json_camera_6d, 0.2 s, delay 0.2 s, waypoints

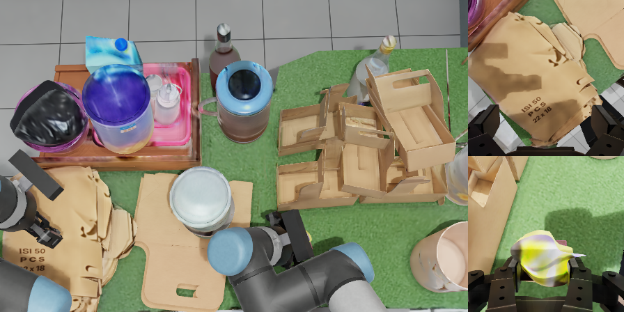R 132 180 1201, 49 9 87, 30 92 -26, 37. L -353 111 1043, 1 24 97, 74 65 -16, 85. Camera 1351, 0 -27 -96
{"right": {"position": [0.132, 0.180, 1.201], "rotation": [0.818, -0.388, -0.425, 0.299, 0.918, -0.261], "gripper": 0.037}, "left": {"position": [-0.353, 0.111, 1.043], "rotation": [0.668, -0.723, 0.174, 0.744, 0.648, -0.163], "gripper": 0.085}}

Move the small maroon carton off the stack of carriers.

{"right": {"position": [0.124, 0.180, 1.195], "rotation": [0.820, -0.382, -0.426, 0.298, 0.921, -0.252], "gripper": 0.000}, "left": {"position": [-0.353, 0.111, 1.043], "rotation": [0.668, -0.723, 0.174, 0.744, 0.648, -0.163], "gripper": 0.085}}
